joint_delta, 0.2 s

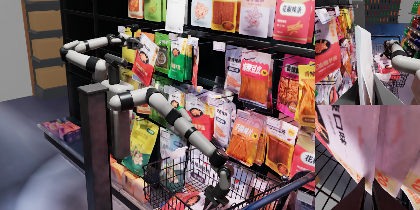R joints -6 86 -32 -28 17 -9 -91, 34 -705 843, -39 32 -86, 24 -87 -44, 9. L joints -95 107 -62 -126 102 10 -77, 302 120 1375, 3 -100 -6, -100 -3 0, 14. Torso joints 599. Base. Camera -883 -1586 1768, 57 75 -34, 80 -60 0

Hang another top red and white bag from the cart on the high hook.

R489500476500509500504491 L500500500500500500500486 B500500500
